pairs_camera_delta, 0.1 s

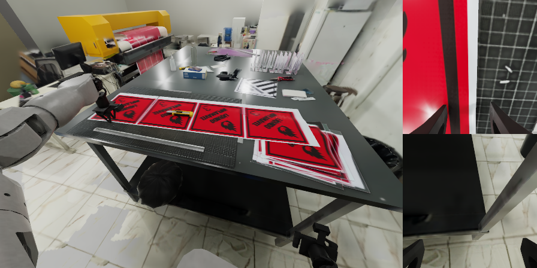R 459 431 606, 37 -4 93, 92 14 -36, 89. L -521 -87 824, 0 73 68, -18 67 -72, 39. Base. Head 24 42. Camera 511, -1 -74 -68

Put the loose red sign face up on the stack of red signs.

R: position x=+0 y=+0 z=+0 rotation rx=-0.1 ry=+0.0 rz=+0.0 | L: position x=-3 y=+4 z=+2 rotation rx=+0.0 ry=-0.3 rz=-0.1 grip=+1 | head pan=+0.0 tilt=+0.1
